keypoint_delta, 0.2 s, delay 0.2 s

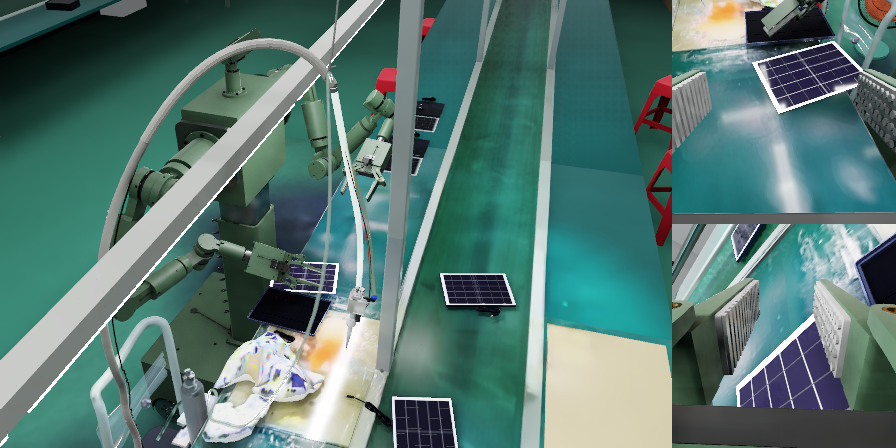R -56 1209 1482, 91 41 5, -29 73 -62, 34. L 60 1090 1749, -41 49 -77, -88 0 47, 83. Camera 1277, 0 56 83, 100 0 0

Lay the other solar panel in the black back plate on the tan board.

R398519557512453475514481507 L500500500496500502504500498
